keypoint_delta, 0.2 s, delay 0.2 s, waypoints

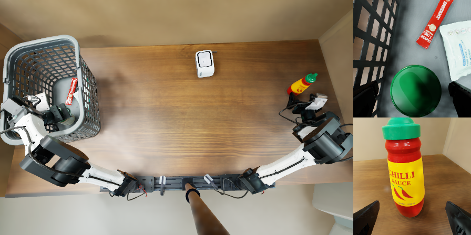R 608 841 369, 7 19 98, 100 4 -8, 98. L -562 793 260, -18 88 43, 92 0 39, 97. Camera 905, -1 96 29, 100 2 0

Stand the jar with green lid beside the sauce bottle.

R496492490488502496498497503 L499507502510502498500503498
